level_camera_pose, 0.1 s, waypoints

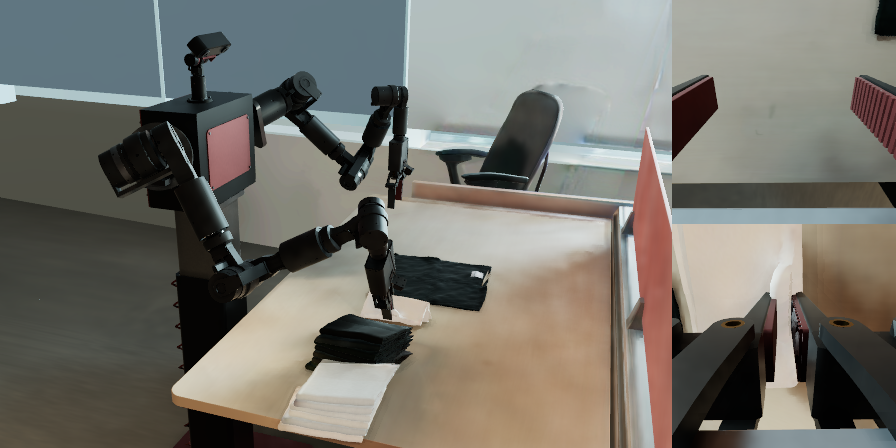R 129 807 1568, 15 90 41, -31 44 -84, 9. L 193 737 2206, -4 100 -1, -33 -2 -95, 86. Camera 868, 0 34 94, 100 0 0
R532702642515590541469544416009 L548684801496600499467498405086

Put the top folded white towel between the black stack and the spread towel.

R532705641513592536468538413000
